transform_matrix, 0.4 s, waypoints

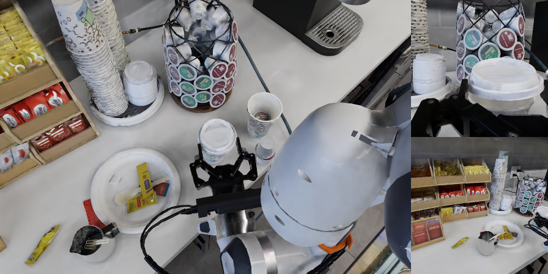R 526 2 135, 86 -50 8, -50 -86 1, 87. Camera 294 238 805, 35 -29 -89, -65 -76 0
matrix: -0.067 -0.502 0.862 0.526 0.045 -0.865 -0.500 0.002 0.997 0.005 0.081 0.135; gripper: 0.087

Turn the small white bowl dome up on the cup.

matrix: -0.072 -0.502 0.862 0.526 0.015 -0.865 -0.502 0.002 0.997 -0.023 0.070 0.126; gripper: 0.076
